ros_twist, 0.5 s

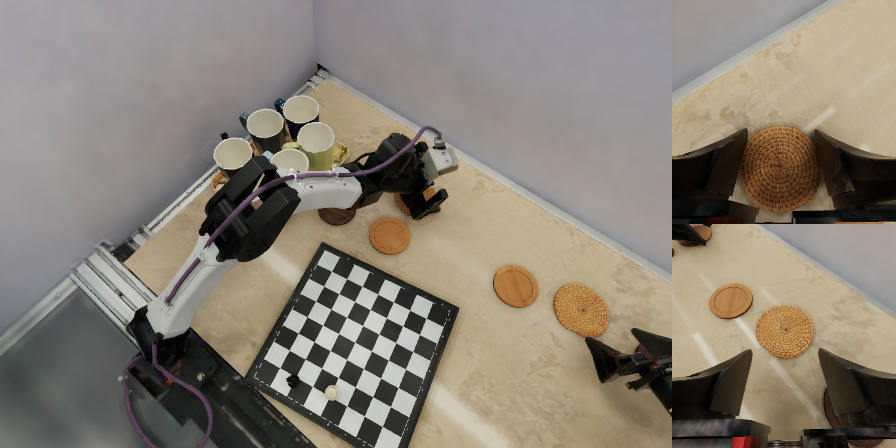R 531 -345 63, 62 71 -32, 75 -66 -1, 88. L 611 96 19, 71 -54 -46, -61 -79 0, 88. Camera 142 -1 762, 32 27 -91, 62 -78 -1

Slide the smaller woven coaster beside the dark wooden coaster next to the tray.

right_twist: {linear: {x: 0.000, y: 0.000, z: 0.000}, angular: {x: 0.00, y: 0.00, z: 0.00}}
right_gripper: {position: 0.089}
left_twist: {linear: {x: -0.031, y: 0.104, z: 0.000}, angular: {x: 0.01, y: -0.01, z: 0.09}}
left_gripper: {position: 0.089}
